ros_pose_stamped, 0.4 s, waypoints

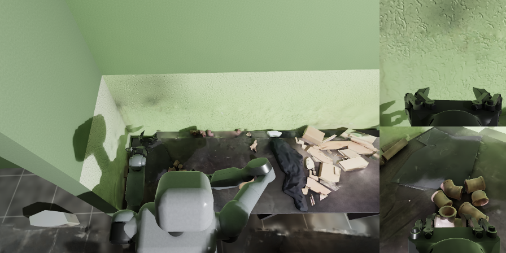R 375 15 47, 36 54 -76, 74 -66 -12, 50. L 653 219 219, 95 -13 -28, -14 -99 -1, 89. Camera -87 -47 1479, 53 -1 -85, -2 -100 1
right_pose: {position: {x: 0.3752, y: 0.0151, z: 0.0467}, orientation: {x: -0.864, y: -0.366, z: -0.290, w: 0.190}}
right_gripper: {position: 0.0499}
left_pose: {position: {x: 0.6529, y: 0.2192, z: 0.2193}, orientation: {x: 0.797, y: -0.057, z: 0.600, w: 0.038}}
left_gripper: {position: 0.0894}

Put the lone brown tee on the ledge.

right_pose: {position: {x: 0.3771, y: 0.0203, z: 0.0425}, orientation: {x: -0.864, y: -0.365, z: -0.288, w: 0.194}}
right_gripper: {position: 0.0250}
